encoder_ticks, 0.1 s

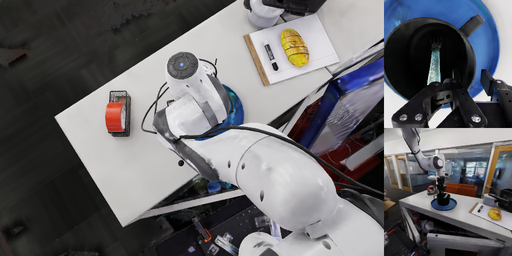R joints -14 8 13 -130 -8 137 21, 530 -23 87, -1 -5 -100, 32 95 -5, 36. Camera 288 104 994, 20 -11 -97, -48 -88 0
1888,2139,2192,568,1961,3605,2286,36

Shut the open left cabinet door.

1892,2058,2205,569,1985,3515,2265,36
